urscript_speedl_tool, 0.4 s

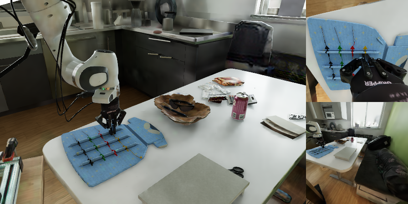R -173 550 845, 0 100 -1, 84 0 55, 13. Camera 572, 0 44 90, 100 0 0

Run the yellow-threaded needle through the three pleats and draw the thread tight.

speedl(in_tool([-0.014, -0.004, -0.046, -0.01, 0.00, 0.00]), a=5)
rq_move(198)
